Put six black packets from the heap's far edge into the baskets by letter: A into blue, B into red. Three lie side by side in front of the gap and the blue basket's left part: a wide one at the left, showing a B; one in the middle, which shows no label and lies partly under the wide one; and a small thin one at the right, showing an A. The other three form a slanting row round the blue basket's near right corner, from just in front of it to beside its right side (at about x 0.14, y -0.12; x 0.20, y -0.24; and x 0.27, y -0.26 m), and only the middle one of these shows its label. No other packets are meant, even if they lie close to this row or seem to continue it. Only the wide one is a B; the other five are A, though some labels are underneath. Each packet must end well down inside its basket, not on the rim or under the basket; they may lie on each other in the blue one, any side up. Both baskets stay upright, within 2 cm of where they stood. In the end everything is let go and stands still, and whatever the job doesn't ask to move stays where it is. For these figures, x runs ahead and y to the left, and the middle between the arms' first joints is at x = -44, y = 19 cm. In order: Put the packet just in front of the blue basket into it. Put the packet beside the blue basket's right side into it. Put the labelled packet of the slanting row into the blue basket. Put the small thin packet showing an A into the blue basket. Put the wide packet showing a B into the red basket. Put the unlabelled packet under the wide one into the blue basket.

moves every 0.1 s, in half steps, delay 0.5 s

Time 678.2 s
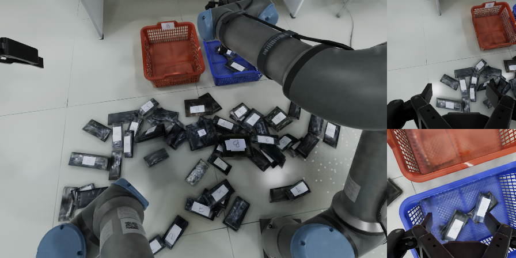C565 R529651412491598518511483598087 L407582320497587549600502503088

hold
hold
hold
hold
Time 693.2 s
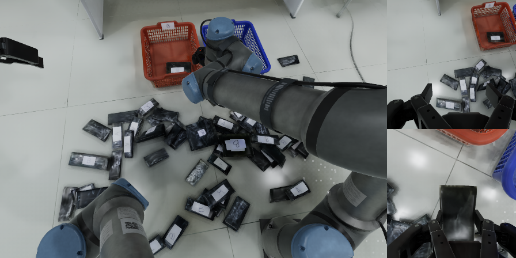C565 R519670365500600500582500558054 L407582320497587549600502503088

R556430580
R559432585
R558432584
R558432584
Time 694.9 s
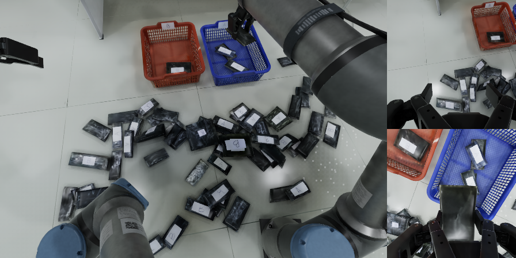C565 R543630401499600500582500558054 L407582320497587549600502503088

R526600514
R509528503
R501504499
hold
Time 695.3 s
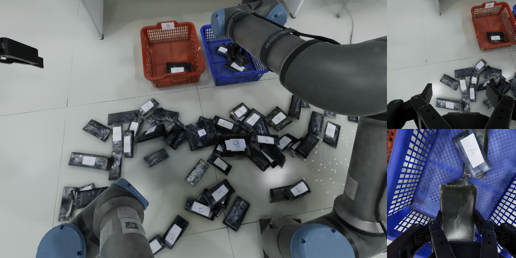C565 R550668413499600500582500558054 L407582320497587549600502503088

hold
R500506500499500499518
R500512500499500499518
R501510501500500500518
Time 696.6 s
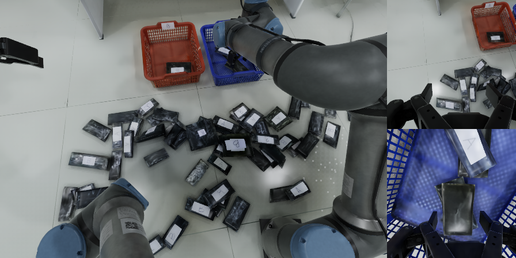C565 R554678414500600499582501558072 L407582320497587549600502503088

R515386445
R519396435
R521404423
R523408419
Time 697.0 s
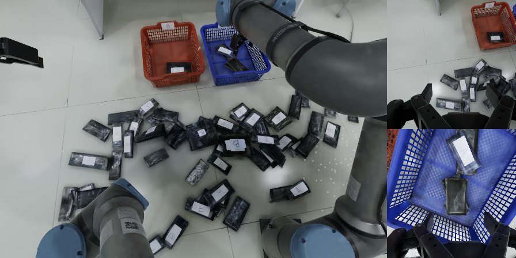C565 R554657413500600500582500558086 L407582320497587549600502503088

R523410413
R523410413
R515440445
R507472476
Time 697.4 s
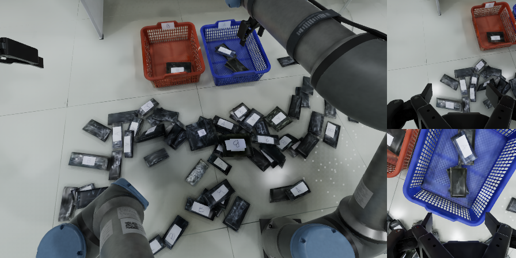C565 R557637404500600500582500558087 L407582320497587549600502503088

hold
hold
hold
hold
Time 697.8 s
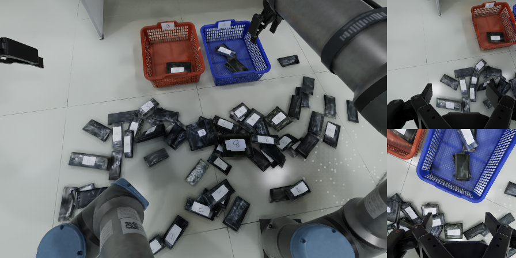C565 R561622389500600500582500558087 L407582320497587549600502503088

hold
hold
hold
hold
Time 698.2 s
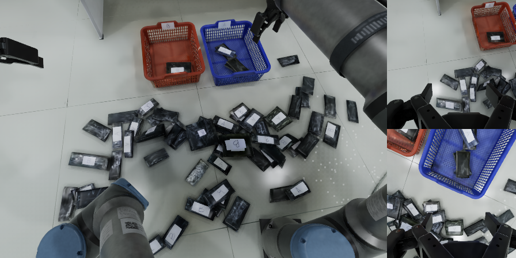C565 R561620387500600500582500558087 L407582320497587549600502503088

hold
hold
hold
hold
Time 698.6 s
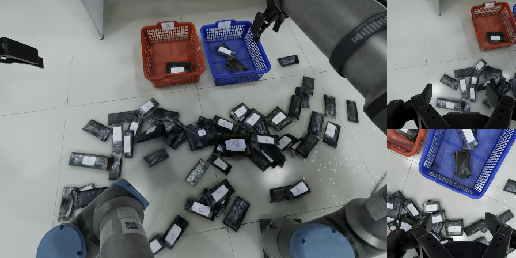C565 R561620387500600500582500558087 L407582320497587549600502503088

hold
hold
hold
hold
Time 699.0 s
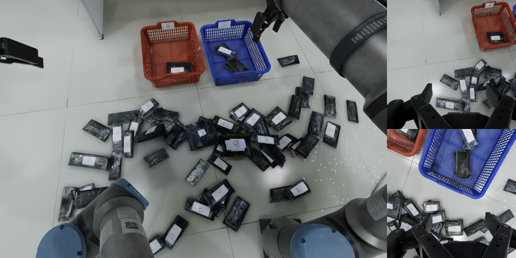C565 R561620387500600500582500558087 L407582320497587549600502503088

done
